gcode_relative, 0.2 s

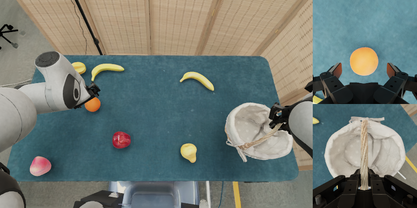R 424 -364 321, 0 0 -100, -60 -80 0, 7. L 496 365 113, 1 0 -100, -70 72 0, 84. Camera 238 12 851, 36 4 -93, 14 -99 1

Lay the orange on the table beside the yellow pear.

T1 G91 G1 X0.0 Y0.0 Z0.0 A0.0 B0.0 C0.0 S0.0
T2 G91 G1 X0.8 Y0.7 Z-0.4 A0.0 B0.0 C0.0 S85.0
